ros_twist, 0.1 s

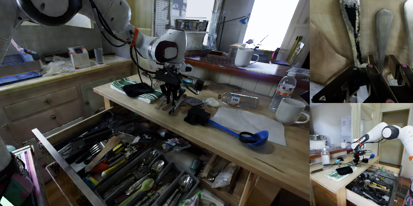R 697 -46 13, 0 0 -100, -24 97 0, 25. Camera 151 -533 402, 58 66 -48, 76 -65 3

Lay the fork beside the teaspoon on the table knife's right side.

twist: {linear: {x: 0.000, y: 0.000, z: 0.000}, angular: {x: 0.00, y: 0.00, z: 0.00}}
gripper: {position: 0.025}
